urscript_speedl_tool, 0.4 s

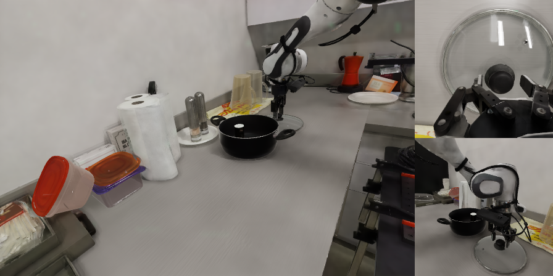R 316 389 967, 1 100 -1, -63 0 -78, 68. Camera 437, -5 44 90, 99 12 0

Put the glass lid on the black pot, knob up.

speedl(in_tool([-0.001, 0.000, 0.000, -0.01, 0.00, 0.00]), a=5)
rq_move(171)
